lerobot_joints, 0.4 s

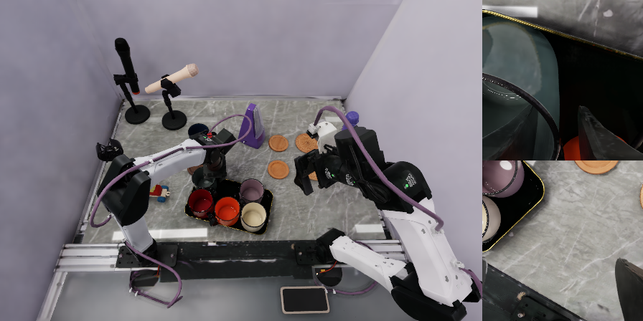R joints 30 54 81 -74 -1 0, 170 -202 303, 60 36 -71, 51 -86 0, 88. L joints -42 104 77 -53 -10 -43, 267 79 77, 25 1 -97, 4 -100 0, 29. Camera -124 7 858, 51 -3 -86, -2 -100 2
{"right_j1.pos": 30.1, "right_j2.pos": 54.1, "right_j3.pos": 81.1, "right_j4.pos": -73.7, "right_j5.pos": -1.3, "right_j6.pos": 0.4, "right_grip.pos": 99, "left_j1.pos": -42.2, "left_j2.pos": 103.7, "left_j3.pos": 76.8, "left_j4.pos": -53.4, "left_j5.pos": -10.5, "left_j6.pos": -42.8, "left_grip.pos": 33}

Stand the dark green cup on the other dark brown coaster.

{"right_j1.pos": 30.1, "right_j2.pos": 54.1, "right_j3.pos": 81.1, "right_j4.pos": -73.7, "right_j5.pos": -1.3, "right_j6.pos": 0.4, "right_grip.pos": 100, "left_j1.pos": -42.0, "left_j2.pos": 104.6, "left_j3.pos": 76.9, "left_j4.pos": -52.8, "left_j5.pos": -10.7, "left_j6.pos": -42.7, "left_grip.pos": 34}
